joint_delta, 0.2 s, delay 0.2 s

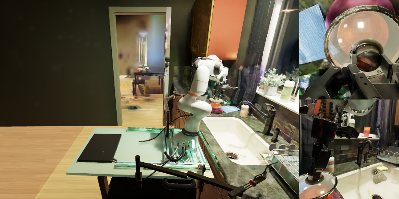R joints 54 18 1 -106 10 134 -42, 368 566 166, -1 22 -98, -100 0 1, 43. Camera -285 -1168 781, -4 93 -36, 100 5 0

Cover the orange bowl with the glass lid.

R500519504476504544495461
